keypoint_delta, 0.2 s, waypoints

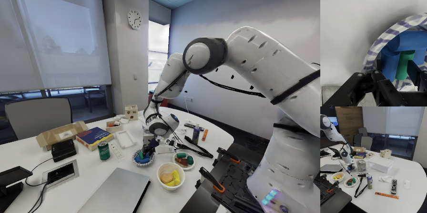R -71 573 604, -48 87 9, -78 -37 -51, 44. Camera 611, 1 34 94, 100 -4 0

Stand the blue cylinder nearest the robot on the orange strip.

R498506502497498497503502503
